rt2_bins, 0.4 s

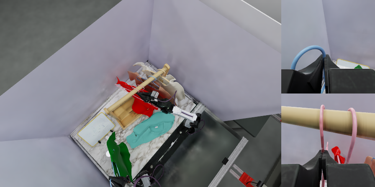R 493 -129 506, 88 30 37, 31 -95 2, 4. L 241 337 646, 91 34 23, 37 -93 -10, 5. Camera 286 58 1478, 19 -20 -96, -73 -68 0

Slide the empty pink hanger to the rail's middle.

0 128 128 128 128 127 128 255 128 128 128 128 128 128 255
